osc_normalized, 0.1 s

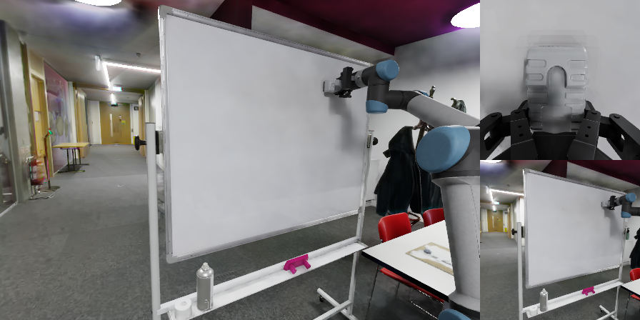R 743 -178 865, 97 -26 -4, 4 -1 100, 52. Camera -25 797 639, 87 -48 -14, -48 -88 3

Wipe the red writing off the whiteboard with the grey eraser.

[0.002, -0.026, -0.001, 0.000, 0.000, 0.000, 0.72]
